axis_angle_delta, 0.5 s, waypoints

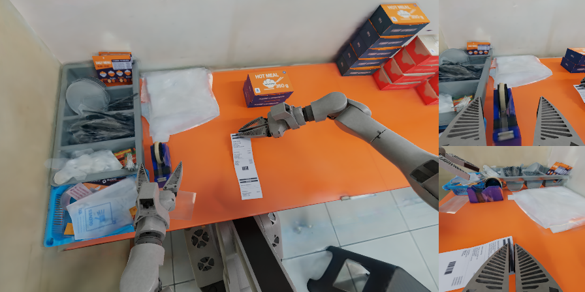R 409 -66 54, 19 79 -59, 97 -23 0, 8. L 324 257 129, 86 -18 -47, -20 -98 0, 113. Base. Camera 103 181 774, 35 -18 -92, -27 -96 9

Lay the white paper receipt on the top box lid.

right position: 8.0 -5.2 8.7; rotation: -0.01 -0.01 -1.00 31.7; gripper: 0.0
left position: 0.0 0.0 0.0; gripper: 11.4
base: 0.0 0.0 0.0
